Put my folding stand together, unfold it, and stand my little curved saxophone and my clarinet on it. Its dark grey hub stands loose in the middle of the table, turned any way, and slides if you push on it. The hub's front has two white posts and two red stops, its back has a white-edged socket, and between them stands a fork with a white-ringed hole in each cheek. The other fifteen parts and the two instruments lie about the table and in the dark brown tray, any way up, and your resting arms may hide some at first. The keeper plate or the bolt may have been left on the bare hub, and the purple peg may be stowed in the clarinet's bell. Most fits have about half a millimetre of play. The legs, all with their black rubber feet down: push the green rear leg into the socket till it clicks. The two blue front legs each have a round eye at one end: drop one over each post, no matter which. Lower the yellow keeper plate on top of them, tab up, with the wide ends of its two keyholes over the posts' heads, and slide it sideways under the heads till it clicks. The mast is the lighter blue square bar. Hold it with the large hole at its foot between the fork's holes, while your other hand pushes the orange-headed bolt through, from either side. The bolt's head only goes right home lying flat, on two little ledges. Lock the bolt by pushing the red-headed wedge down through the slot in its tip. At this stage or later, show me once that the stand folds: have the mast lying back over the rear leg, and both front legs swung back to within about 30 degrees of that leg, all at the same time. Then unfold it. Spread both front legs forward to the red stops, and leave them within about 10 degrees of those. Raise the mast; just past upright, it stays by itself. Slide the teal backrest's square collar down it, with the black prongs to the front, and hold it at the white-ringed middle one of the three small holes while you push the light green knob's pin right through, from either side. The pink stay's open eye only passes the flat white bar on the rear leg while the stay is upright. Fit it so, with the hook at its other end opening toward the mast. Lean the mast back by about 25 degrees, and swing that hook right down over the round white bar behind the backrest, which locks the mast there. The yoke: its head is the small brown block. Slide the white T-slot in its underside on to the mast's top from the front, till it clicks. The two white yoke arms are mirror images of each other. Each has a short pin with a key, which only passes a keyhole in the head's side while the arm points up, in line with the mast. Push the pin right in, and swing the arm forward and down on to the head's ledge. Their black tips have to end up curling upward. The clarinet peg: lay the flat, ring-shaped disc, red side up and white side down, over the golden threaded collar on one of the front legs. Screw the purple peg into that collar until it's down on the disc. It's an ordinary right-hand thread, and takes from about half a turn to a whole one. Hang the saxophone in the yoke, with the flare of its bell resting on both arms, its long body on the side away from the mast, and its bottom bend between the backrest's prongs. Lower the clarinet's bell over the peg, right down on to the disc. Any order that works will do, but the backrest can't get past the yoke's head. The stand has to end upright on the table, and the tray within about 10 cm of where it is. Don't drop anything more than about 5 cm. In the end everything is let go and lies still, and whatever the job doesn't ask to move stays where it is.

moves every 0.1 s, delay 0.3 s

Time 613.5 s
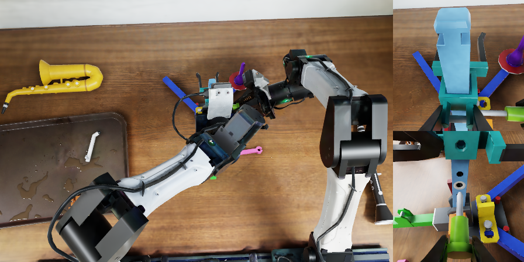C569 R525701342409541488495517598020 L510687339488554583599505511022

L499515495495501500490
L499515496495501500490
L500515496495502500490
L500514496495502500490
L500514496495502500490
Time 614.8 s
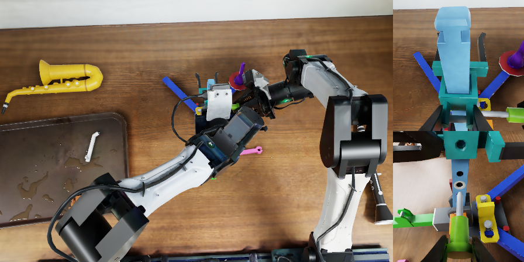C569 R525701342409541488495517598020 L509688339488553584599504512022

L501512497496502500490
L501512497496502500490
L501511497496502501490
L501511497496502501490
L501511498496502501490
L501510498496502501490
L501506499
L501502500
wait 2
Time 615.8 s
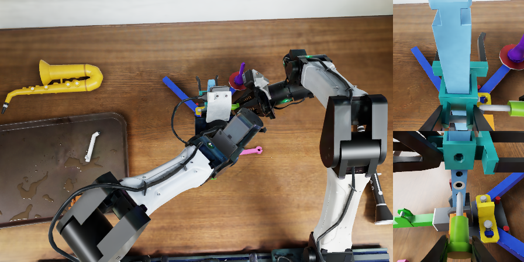C569 R525701342409541488495517598020 L509690338489555583599504511022

hold
L500498501
L500498501
L500498501
L500498501
L500498501
L500498501
L500501501
L500503500
L500506500
L500509499
L499512498
L499514497
L499515496
L499516496
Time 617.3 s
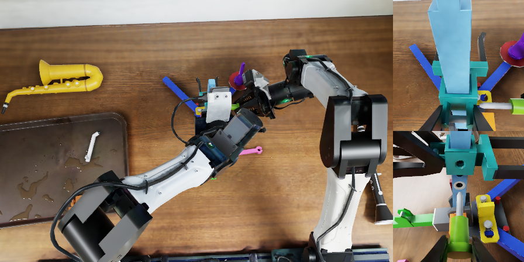C569 R525701342409541488495517598020 L509692338489556582599504511022

L499517495
L499517495
L499514495
L499512496
L499511496
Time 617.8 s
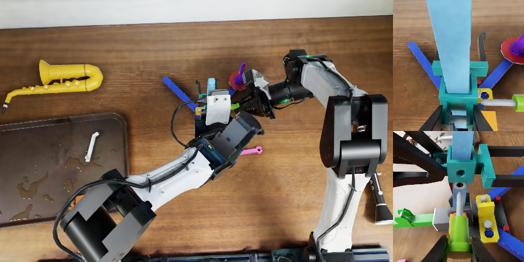C569 R525701342409541488495517598020 L509694338489556582599504510022

L499510496
L499510496
L499509496
L499509497
L499509497
L499508497
L499508497
L499507497
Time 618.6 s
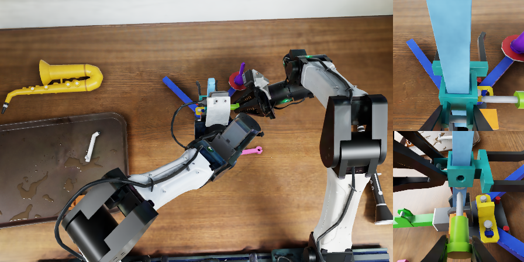C569 R525701342409541488495517598020 L509696338489556582599504510022

L499507497
L499507497
L499506497
L499507497
L499506497
L499506497
L499506497
L499506497
L499505498
L500505498
L500504498
L500504498
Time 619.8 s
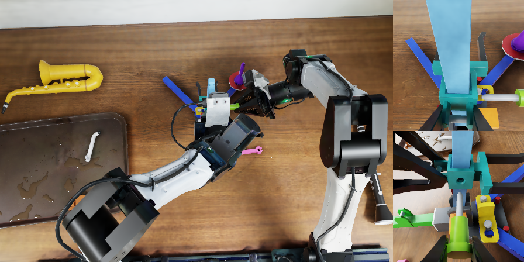C569 R525701342409541488495517598020 L509696338489556582599504510022

L500504498
L500503498
L500503498
L500503498
L500503498
L500503498
L500503498
L500503498
L500505498499500500490
L500506497498500500490
L500508497
L500509497497499500490
L500509497497499500490
L500508497
L500506497
L500505498
L500504498
L500503498
L500502498
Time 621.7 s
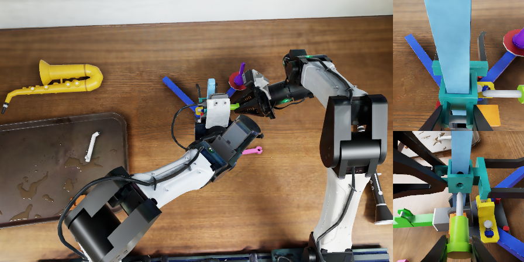C569 R525701342409541488495517598020 L509698337489557582599505510022

hold
hold
hold
hold
hold
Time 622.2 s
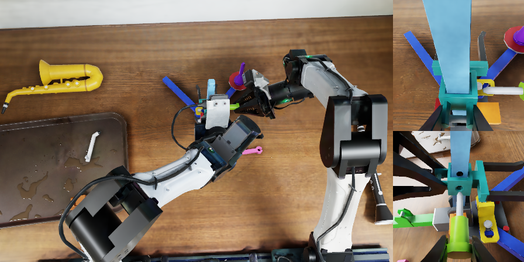C569 R525701342409541488495517598020 L509699337489558581599505511022

hold
R498501499
R497502499500499500490
R495502499
R493502499500498500490
R492501499
R492501501501498500490
R493501502501498500490
R493501502502498500490
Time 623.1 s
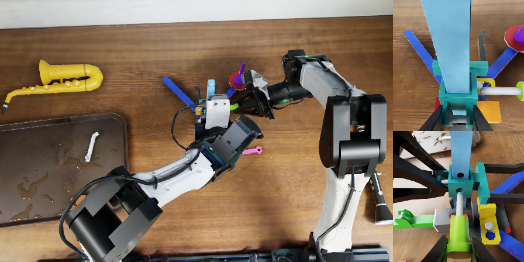C569 R524701342410541488494517598020 L509699337489558581599504511022

R492501501
R492500501502497500490
R493500500
R494500501
R497500500
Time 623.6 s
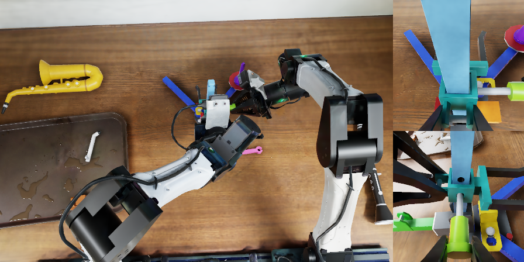C569 R523701342410541486492516598020 L509699337489558581599504511022

hold
hold
hold
hold
hold
hold
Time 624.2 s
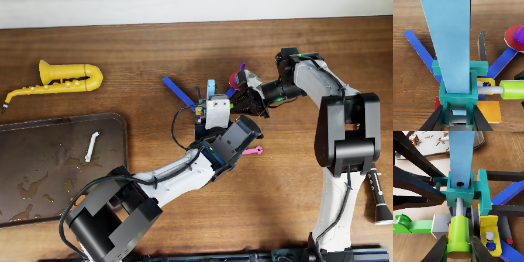C569 R521701342410541485491516598020 L509699337489558581599505511022

hold
hold
R498501500499502502490
R496501499499503504490
R494501497498503504490
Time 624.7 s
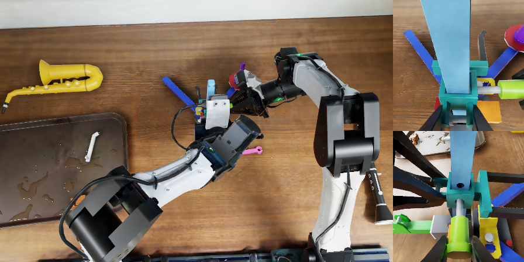C569 R521701342410541485490514598020 L509699337489558581599505511022

R494500497497503503490
R494499498497502500490
R495499498
R495499498
R497499498
R498498498
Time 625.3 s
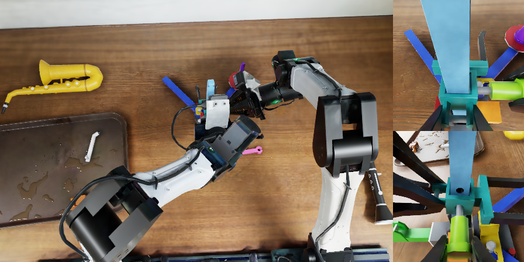C569 R519702342408536486491516598020 L509699337488558581599504511022

R498498498
R498498498
R499498499
R499498499
R499498499
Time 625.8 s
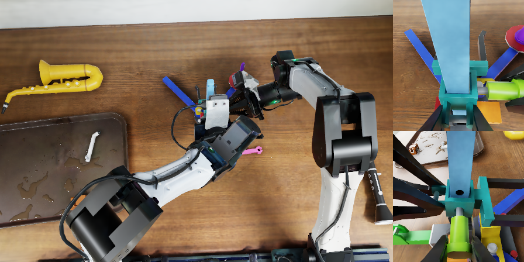C569 R518702341408536486491517598020 L509699337488558580599504511022

R499499499
R500499499
R500499499
R500499499
R500498499
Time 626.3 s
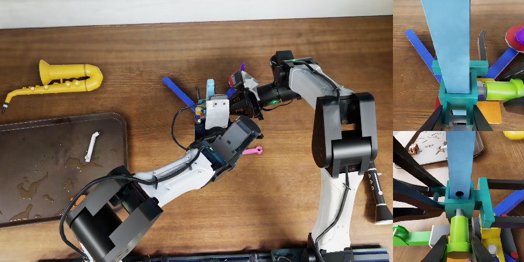C569 R518702341408536486492517598020 L509699337488558580599504511022

R499498498502500497490
R497498498502500497490
R495498498502500497490
R494498498501500497490
R494498498500500497490
R494498498500501497490
R497498499501501497490
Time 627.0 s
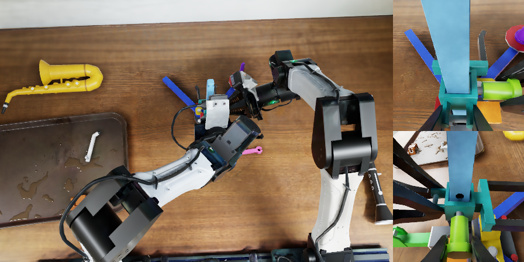C569 R517702341408536486491516598020 L509699337488558580599504511022

R497498498501501497490
R498498499501500497490
R498498499501500497490
R497498499501500497490
R497498499501500497490
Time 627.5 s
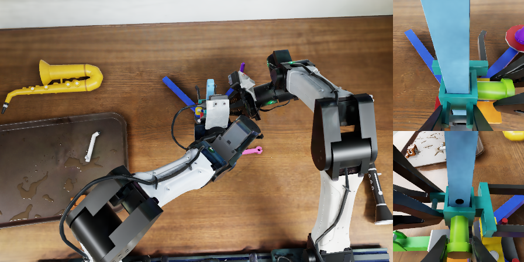C569 R516701341408536486492517598020 L509699337488558580599505511022

R498498499501500497490
R498498499502499497490
R498498499502499497490
R497498499502499497490
R498498499502500497490
R497498499502500497490
R498498499502499497490
R499499499501500498490 L500499500500500500514
R499500500501500500490 L500499501500500500512
R500499500501500500514 L501498502501500498508
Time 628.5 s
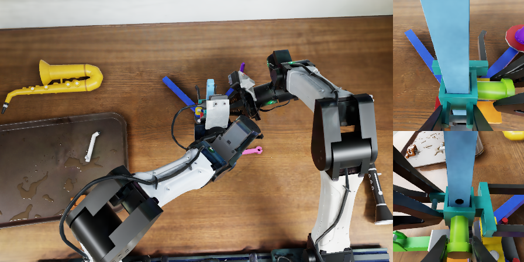C569 R516701341408536487493518598020 L509699337488558580599505511022

R500499500500500499510 L504490506504498495500
R500499500500500499506 L504489506505497495500
L503490505504497496500
L502491505504497496500
L501491505503497497500
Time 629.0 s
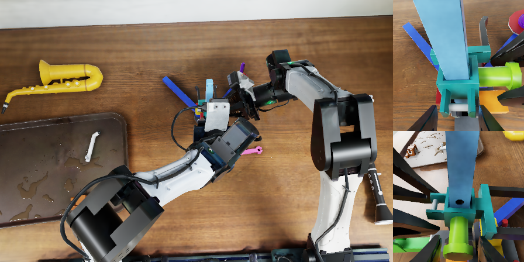C569 R515702341408536486492517598030 L508702335488561578599509508033

L500492504503498498500
L501493503502499498500
L501493503
L502494502
R501498501 L502494502
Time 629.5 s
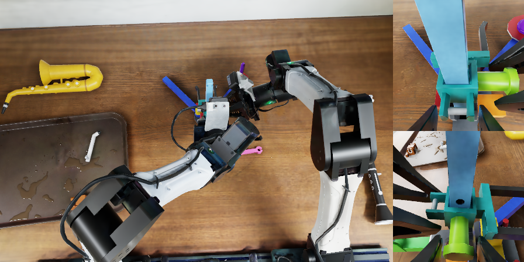C569 R515702341408537486492517598029 L509701336488560579599507509033

L502494502
L501495501
L501496501
L500497500
L500497500
L500497500
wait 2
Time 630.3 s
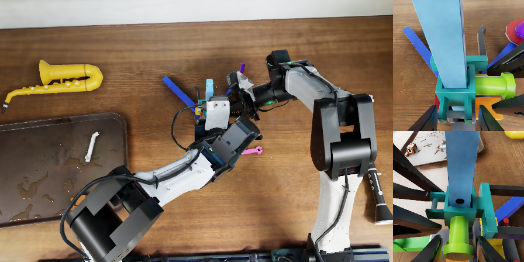C569 R515702341408537486492517598029 L509700336489559580599506510033

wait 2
R512495502 L502493489
R524492503 L503485478
R533490507503500499500 L501478470499501499500
R539494509506500498500 L499477466498501498500
R533503504507499493500 L483484471495502499500
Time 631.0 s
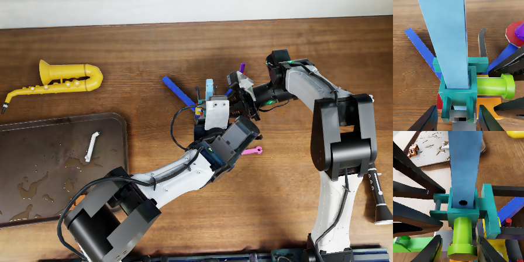C569 R516700340408537485492520598029 L509699335489560580599506509033

R526511498507498489500 L470493475492503500500
R522512493505497485500 L462501475488506501500
R516508492503498488500 L470511482488505502500
R518504489503498488514 L470514484488507503500
R520505486502499487514 L466518482487508504500
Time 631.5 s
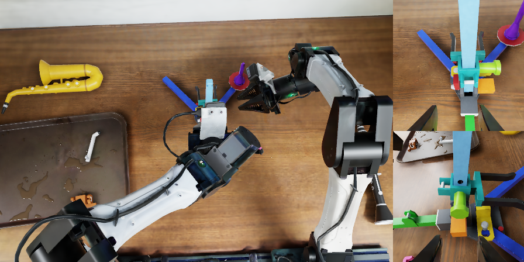C569 R528696343411543488494516599029 L505686324494561579600502506033

R523508482502499484507 L456517480486509505500
R518508485501499488500 L470515485488508504500
R517509485501499487500 L472517485488509504500
R518511483501500486500 L468521484487510504500
R521512480501500484500 L459520482486510504500
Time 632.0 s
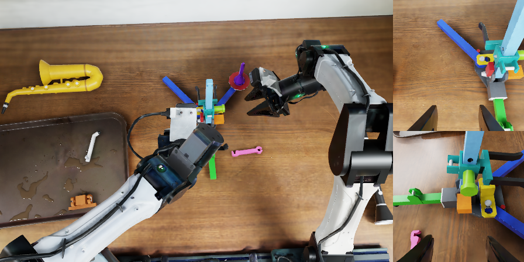C569 R534695340419558489495511599043 L491682320497568574600501503033

R517510484500500488500 L473517485488509503500
R516512484500500487500 L475519484488510503500
R516515481499500486500 L470521483487511503500
R516516477499500484500 L462519482486511503500
R512513482499500488500 L477517485488511502500
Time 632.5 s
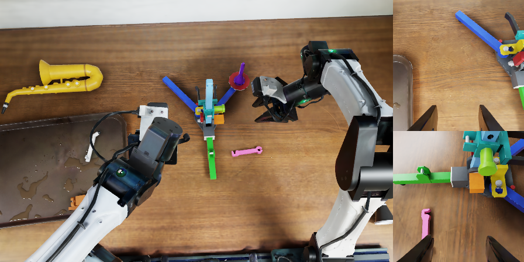C569 R538695335429570491494507600043 L477681317500573568600501498033

R512514482500500487500 L479517485488512501500
R512518481500500486500 L474517484487512500500
R512519477499500484500 L467513484488511500500
R508515481498500487500 L483511488491512499500
R507517483499500487500 L489507490492513498500
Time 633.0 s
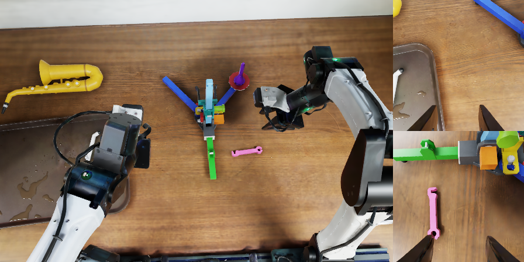C569 R544698331441580495496504600043 L462682313501579561600503494033

R507519484499500487500 L489505491493512497500
R506520482498500487500 L486502493494510497500
R506519484498500488500 L490500495495510497500
R506516486498500490500 L495501496495510497500
R505517487498500491500 L501503498496508497500
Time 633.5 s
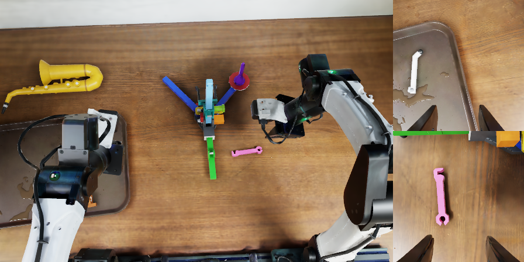C569 R546701326454589498496501600043 L449684308503585552599503490033

R504517488499500491500 L505505499497507497500
R504517487499500491500 L506506499497505497500
R504517487498500491500 L504506499497504497500
R504517488498500491500 L504506499497503497500
R504517488498500491500 L504506499497503497500
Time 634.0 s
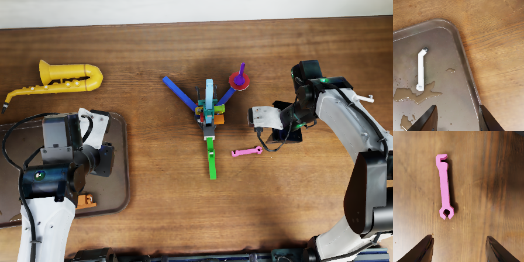C569 R547705324464593500495499600043 L446682307506586550599502484033

R504514488498500493500 L504505499497502498500
R504511489498500495500 L502503499
R503509491498500496500
R502508491497500497500
R501508491497500498500
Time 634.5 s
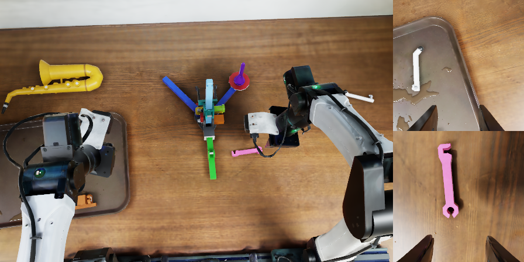C569 R547708322471596501495498600043 L447684307509587548598500481033

R502508492497500498500
R501507493
R501505496
R500503497
R500502499
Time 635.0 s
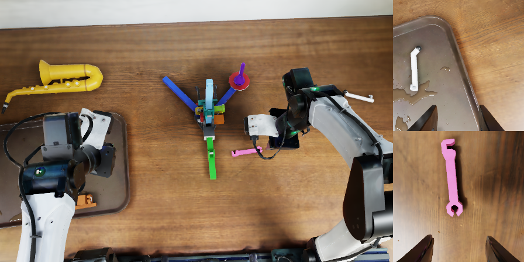C569 R548709321473596500496499600043 L447684307510587548598499481033

hold
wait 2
R497510500500496500500
R494518499500494500500
R495518497499494500500
R496521494497493500500
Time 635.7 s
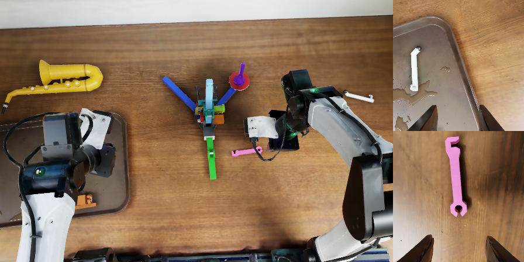C569 R548710321474597499495499600043 L447684307510587548598499481033

R496520495497493500500
R496521495498493500500
R497516495498494500500
R498514495497496500500
R498513497497497500500
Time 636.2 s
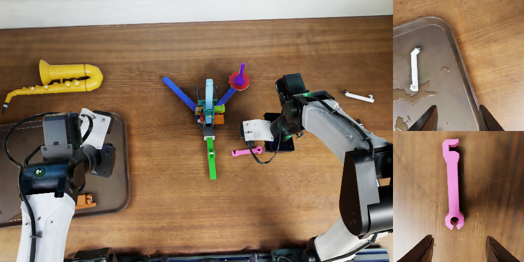C569 R546715321474597500490497599043 L447684307510587548598499481033

R498514497497498500500
R498515496497498500500
R498515495497498500500
R498515495497499500500
R498512496
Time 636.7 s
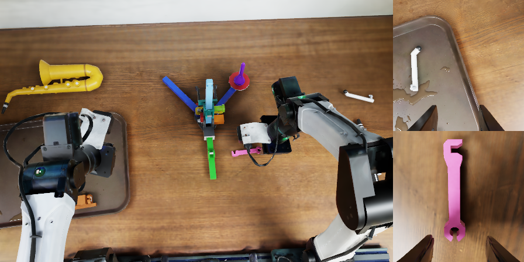C569 R545718321474597499488498599043 L447684307510587548598499481033

R499509496
R500507496
R500507496
R500507496
R500507497
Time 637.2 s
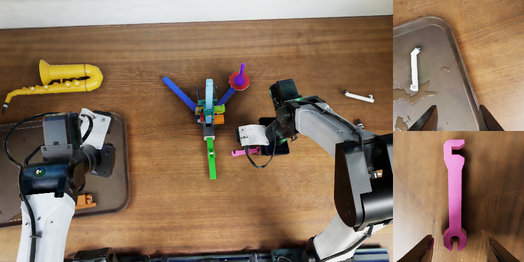C569 R544721320474597499487498599043 L447684307510587548598499481033

R500505497
R500503499
hold
hold
R499500500500499500466
R499500500500499500466
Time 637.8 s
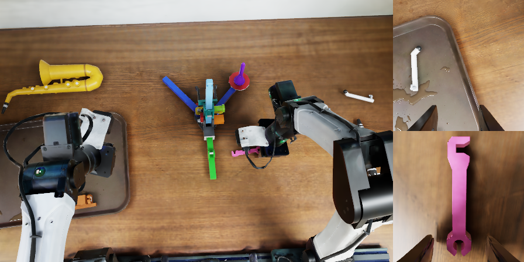C569 R545722320474597497487500599043 L447684307510587548598499481033

R499499500500499500484
R499499500500499500491
R499499501501499500491
R499499501501499500491
hold
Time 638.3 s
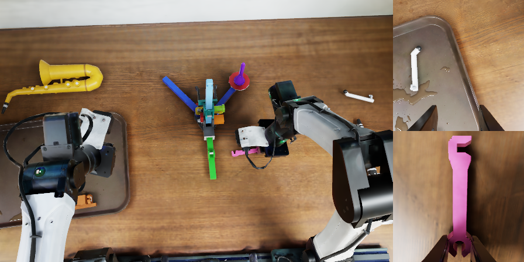C569 R545723319474597496487500599019 L447684307510587548598499481033

hold
hold
hold
R500490500 L506496497502497495500
R500480499 L512492494504494490500
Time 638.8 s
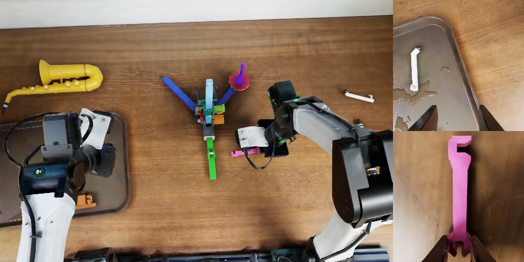C569 R544723319474597496486500599019 L447684307510587548598499481033

R496469500499501505490 L522490489506490485495
R491459506500502510490 L531492486507488480495
R481455510501504516490 L541500483505487478500
R474456506500505520490 L545506482503487476500
R468461502498505522490 L546509483502485476500
R464463499496506523490 L544511484502483477500
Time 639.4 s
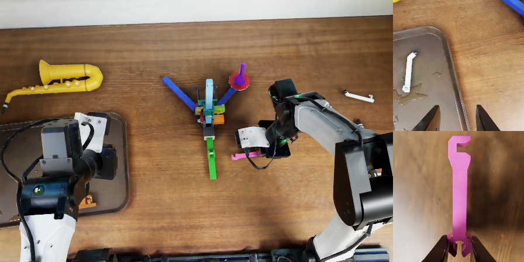C569 R543717316472595489485507599019 L452678305514581557599490490029

R470469501498506518490 L529513488499485483500
R468469500497506518490 L525516490498483484500
R464468498497506519490 L529516493500483484500
R469471500498505517490 L524516492500486487500
R467470498497505518490 L522518494500483487500
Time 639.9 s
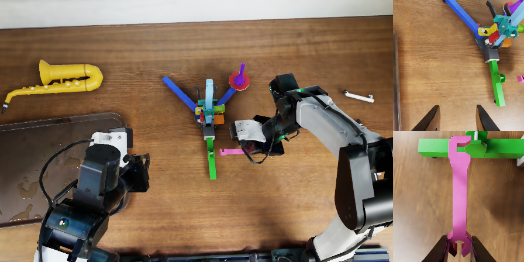C569 R533710314452586484488511599019 L471676301528570566593465498029

R465470497496506519490 L526518496502482486500
R470473496496505516490 L521518496501485488500
R471473492494505517490 L519522498500483488500
R473474491493505517490 L521521500501483487500
R478477492494505514490 L517521499501486490500
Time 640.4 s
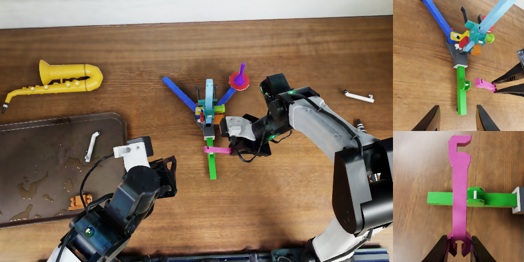C569 R521704313436575482489514598019 L486677299534559573584446505029

R487480493495504510490 L510522501501486491500
R494483496497503506490 L508520502502487492500
R496486497498502504490 L509520501501489493500
R497488498499502503490 L506520499500490495500
R498488498500502503490 L503518500501491495500
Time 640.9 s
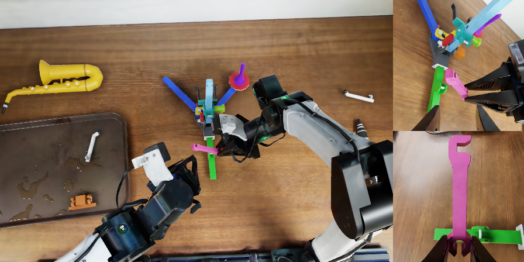C569 R514700311426564481490518598019 L497680301532551580572432515029

R498488498500502503490 L501517500501493496500
R499491499 L499518499501494497500
R499495500 L500518498500495498500
L501517498500496498500
L501517498500496498500
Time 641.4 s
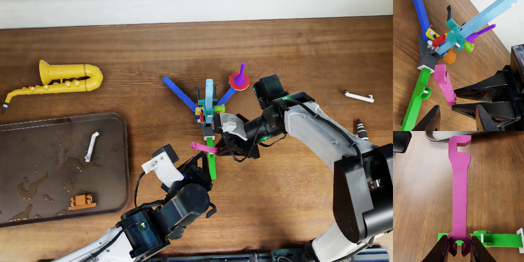C569 R513697310424562481491519598019 L502682303528545585562424520029

L498516496
L496516494
L495514494
L496513493
L496513493
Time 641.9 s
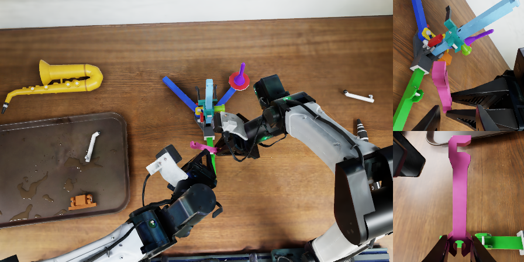C569 R513697310423561481492519598019 L504683305527542587556420521029

L496513493
L496510495
L498506497
L499502499
hold
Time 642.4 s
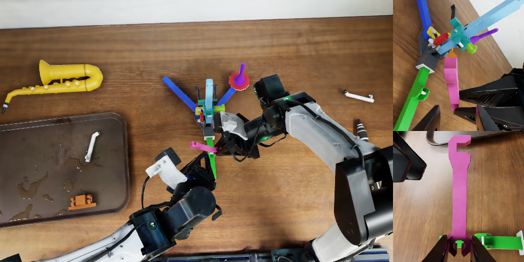C569 R513696310423561482492519598019 L503686304526543587557421522029

hold
L501504507
L502507513
L501509511
L501509511
L503507511500502501500
